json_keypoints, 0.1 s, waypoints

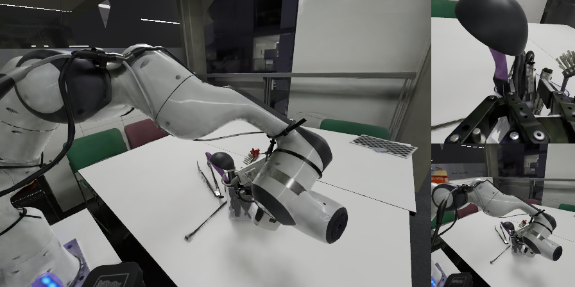R 541 -270 204, 36 88 -29, 93 -33 16, 36. Camera 107 -586 586, 65 64 -42, 68 -73 -6
{"arm": {"points": [497.2, -375.9, 238.8, 514.8, -260.5, 199.5, 567.0, -279.0, 208.4]}}

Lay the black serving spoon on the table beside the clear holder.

{"arm": {"points": [498.8, -344.7, 235.5, 521.8, -231.3, 193.0, 573.5, -252.1, 203.0]}}
